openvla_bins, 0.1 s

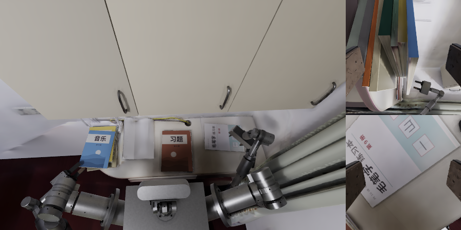R 410 158 1232, 1 23 97, 74 65 -17, 78. L -589 332 1213, 62 -65 44, 4 -53 -84, 78. Camera 1296, 1 -51 -86

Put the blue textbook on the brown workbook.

128 128 128 128 128 128 252 129 128 127 130 129 128 254
